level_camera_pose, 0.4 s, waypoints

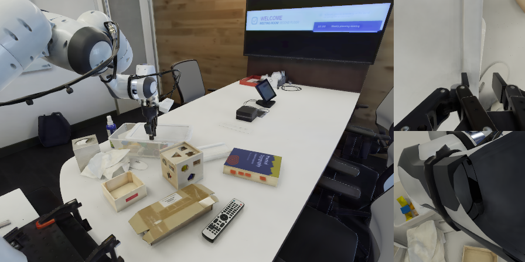R -230 503 943, -1 100 -1, -10 -1 -99, 35. Camera 647, -1 45 89, 100 2 0
R442626486499600499490499401035

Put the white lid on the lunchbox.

R444630488500600500491500400036
